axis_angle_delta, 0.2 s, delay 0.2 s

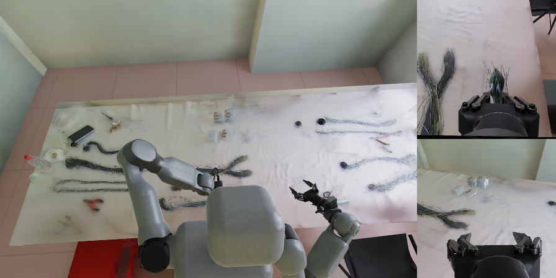R 300 -442 216, 76 33 -56, 39 -92 -1, 89. L 272 -62 144, 1 -44 -90, -100 0 -1, 23. Camera -29 26 1393, 48 -1 -88, -6 -100 -2

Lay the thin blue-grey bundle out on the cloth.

left position: 0.2 -3.7 -3.8; rotation: 0.98 -0.20 -0.06 4.0; gripper: 0.0
